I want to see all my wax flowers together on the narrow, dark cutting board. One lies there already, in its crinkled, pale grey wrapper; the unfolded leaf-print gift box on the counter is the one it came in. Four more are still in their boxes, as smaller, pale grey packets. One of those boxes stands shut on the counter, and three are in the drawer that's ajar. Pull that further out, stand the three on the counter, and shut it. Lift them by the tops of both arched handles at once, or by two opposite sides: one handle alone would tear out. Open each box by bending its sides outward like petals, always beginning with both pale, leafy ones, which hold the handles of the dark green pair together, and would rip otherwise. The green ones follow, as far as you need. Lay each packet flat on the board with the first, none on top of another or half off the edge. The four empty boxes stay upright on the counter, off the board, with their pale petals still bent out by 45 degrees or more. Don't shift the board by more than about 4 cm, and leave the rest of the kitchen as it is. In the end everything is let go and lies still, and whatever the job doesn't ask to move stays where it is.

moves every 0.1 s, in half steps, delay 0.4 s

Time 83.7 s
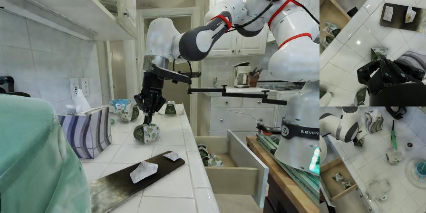C512 R489543384483598486426478436015e605438431

R502500496
R503500497
hold
hold
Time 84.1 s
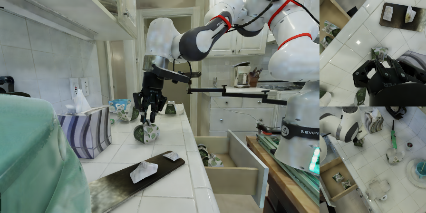C512 R489543384483598486426478436037e605438431

hold
hold
hold
R507470507501500499518
